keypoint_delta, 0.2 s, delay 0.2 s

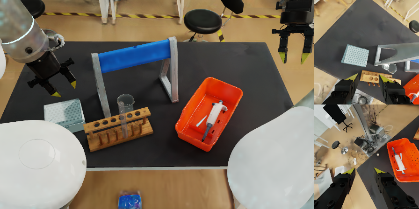R 420 533 609, 1 79 -61, -76 41 51, 46. L -276 617 560, 16 97 18, 83 -23 51, 43. Camera 856, 1 78 63, 100 -2 0

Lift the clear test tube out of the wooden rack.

R500500500503498498497502503 L501406495545474504557497484
